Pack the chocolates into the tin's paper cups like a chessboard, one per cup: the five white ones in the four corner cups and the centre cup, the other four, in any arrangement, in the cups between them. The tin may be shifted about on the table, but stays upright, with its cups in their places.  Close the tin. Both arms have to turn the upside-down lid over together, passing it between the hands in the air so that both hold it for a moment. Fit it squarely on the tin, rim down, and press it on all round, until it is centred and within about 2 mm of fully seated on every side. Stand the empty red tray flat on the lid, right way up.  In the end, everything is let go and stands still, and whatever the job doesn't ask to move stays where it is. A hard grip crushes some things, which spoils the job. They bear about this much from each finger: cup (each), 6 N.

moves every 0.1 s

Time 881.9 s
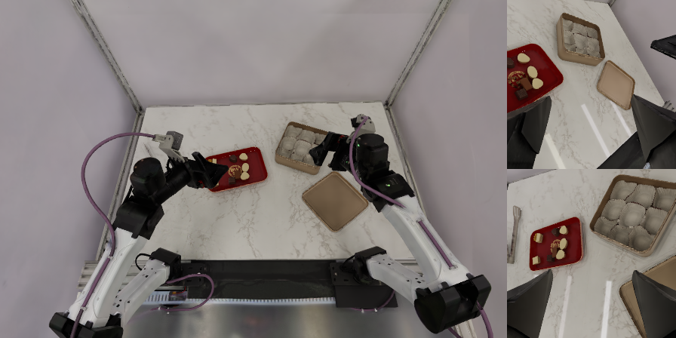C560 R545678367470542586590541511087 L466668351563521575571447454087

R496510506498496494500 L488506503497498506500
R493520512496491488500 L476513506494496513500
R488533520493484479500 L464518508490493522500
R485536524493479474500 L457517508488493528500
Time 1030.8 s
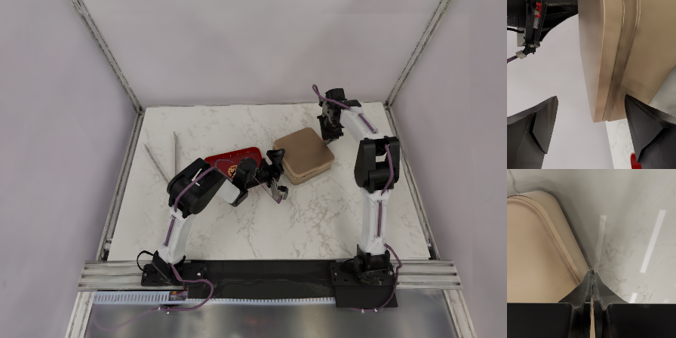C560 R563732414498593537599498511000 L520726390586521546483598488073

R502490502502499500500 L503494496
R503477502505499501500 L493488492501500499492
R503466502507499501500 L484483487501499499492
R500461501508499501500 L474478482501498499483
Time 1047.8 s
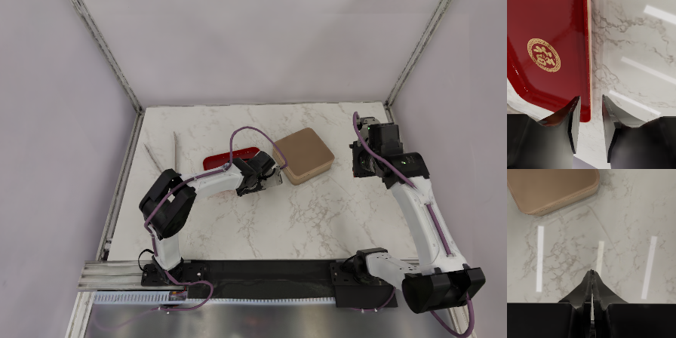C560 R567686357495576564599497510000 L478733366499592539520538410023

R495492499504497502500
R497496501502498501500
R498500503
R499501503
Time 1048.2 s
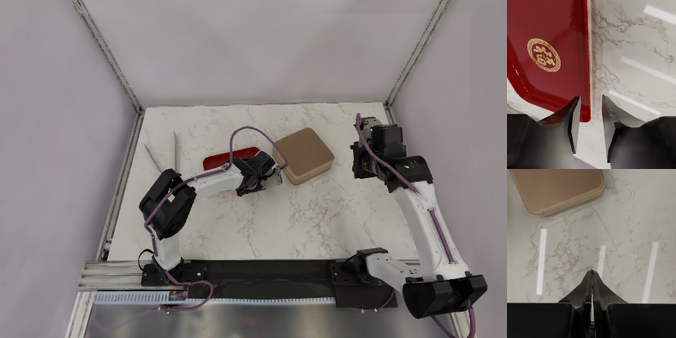C560 R567685356493575566599498513000 L478733366499592539520538410023

R500501503
R500501503
R500500502
hold
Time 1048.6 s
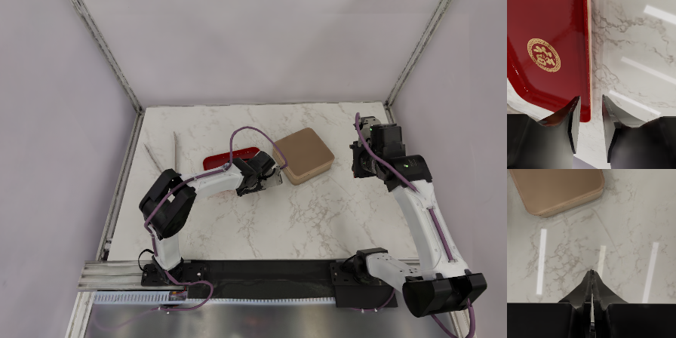C560 R566685356493575566599498513000 L478733366499592539520538410023

hold
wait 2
L501503502
L500506504499499501500
L500514507497498503500
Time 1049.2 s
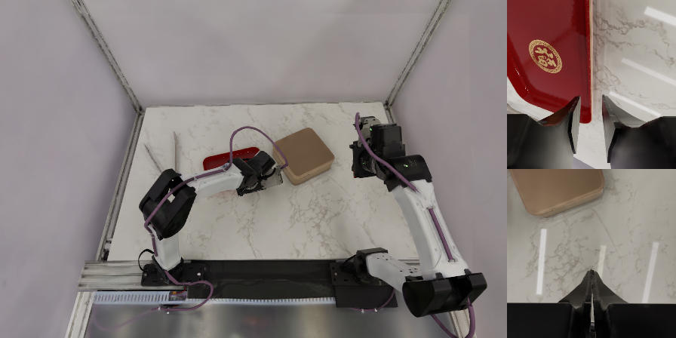C560 R566685356493575566599498513000 L478733366500592540521539410023

L499523510495498505500
L499528510494497506500
L495531508493497507500
L492526506494497506500
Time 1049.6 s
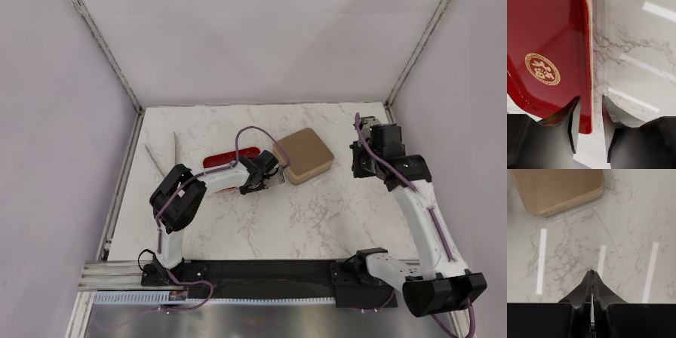C560 R566685356493575566599498513000 L480739369497593537520537409023

L493521505495497505500
L494515503496498504500
L494513501496498503500
L493511500497498503476
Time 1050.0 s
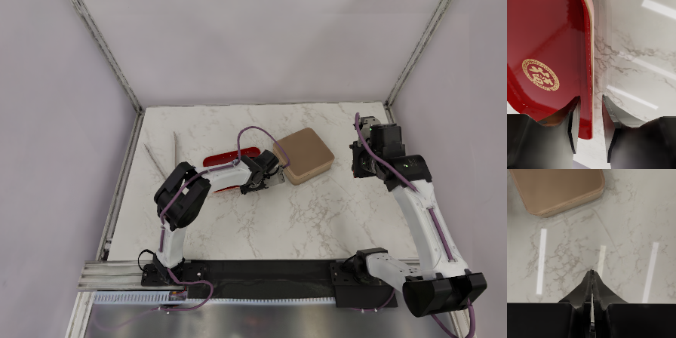C560 R566685356493575566599498513000 L480741370495593536521536409019

L493510500497498503476
L494510500497498503486
L494510500497499503500
L494509499497499503500
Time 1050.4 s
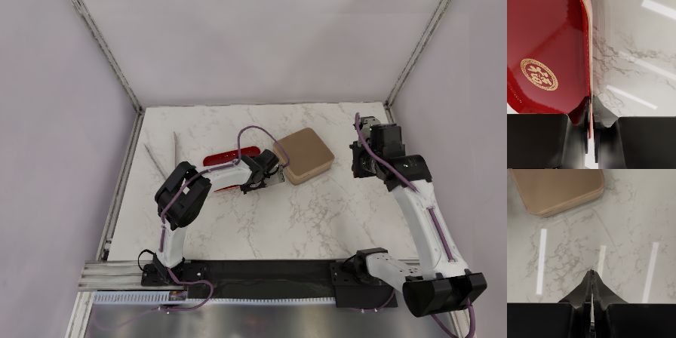C560 R566685356493575566599498513000 L480741370495593536521536409003

L494509498497499503500
L494504497497499503498
L494498497497500502498
L494486496
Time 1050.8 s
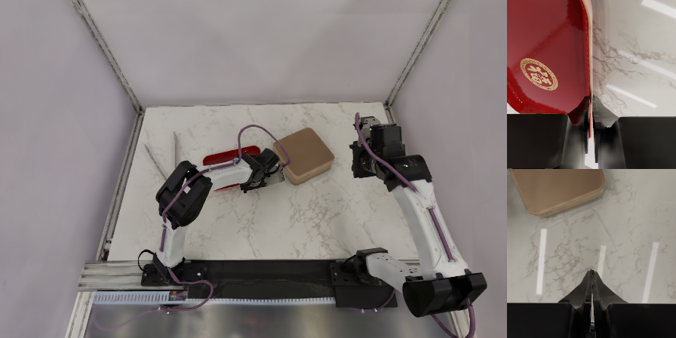C560 R566685356493575566599498513000 L479741371494593535522536409003

L494474496
L497463496
L501453497499502501497
L516445504500511499497
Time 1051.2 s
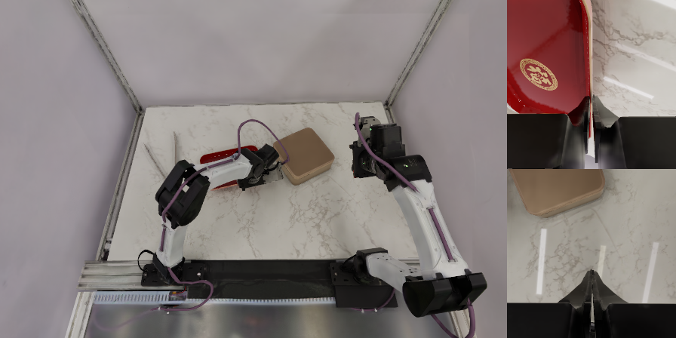C560 R566685356493575566599498513000 L478736370491595531521532408003

L529440510499520499497
L541444514499532498497
L546455514498540500497
L544478508497547502497
